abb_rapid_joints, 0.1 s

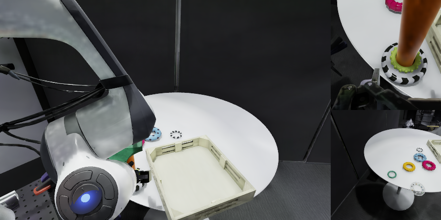R joints -31 9 -11 -153 68 129 27, 346 -140 100, 41 56 -72, 79 -61 -1, 88. Camera 185 -484 536, 60 63 -49, 72 -69 0
MoveAbsJ [-31.2,8.9,-11.2,-153.1,67.6,129.0,26.6], vmax, fine, tool0;
g_MoveTo 87.6;

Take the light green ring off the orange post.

MoveAbsJ [-31.2,9.7,-11.1,-153.5,70.5,131.0,25.7], vmax, fine, tool0;
